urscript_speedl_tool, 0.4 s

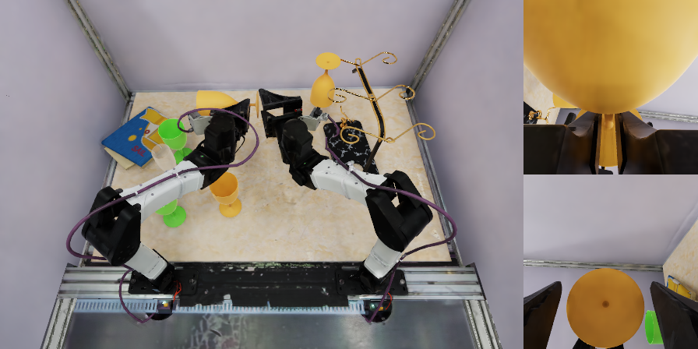R -8 666 599, -18 -3 98, 4 100 4, 86. L -69 668 597, 5 11 99, -1 -99 11, 11. Camera 954, -3 87 48, 100 3 0

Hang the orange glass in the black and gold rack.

speedl(in_tool([-0.010, -0.003, -0.005, 0.00, 0.00, 0.00]), a=5) # right
rq_move(0) # right
speedl(in_tool([-0.007, 0.001, -0.005, 0.00, 0.00, 0.00]), a=5) # left
rq_move(255) # left
